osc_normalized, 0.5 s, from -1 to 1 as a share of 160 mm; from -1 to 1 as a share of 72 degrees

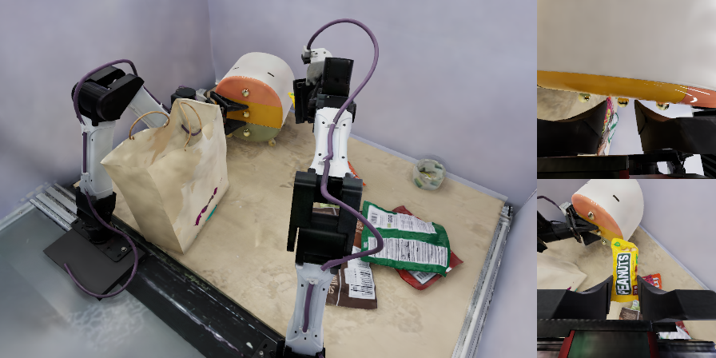R 475 -16 279, 58 69 -44, 76 -65 -1, 44. L 515 232 135, 94 -30 -17, 17 -4 98, 52. Camera -184 -364 819, 56 39 -73, 58 -82 0

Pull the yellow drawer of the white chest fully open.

[0.000, 0.000, 0.000, 0.000, 0.000, 0.000, 0.19, 0.059, -0.035, 0.020, 0.000, 0.000, 0.000, -0.19]
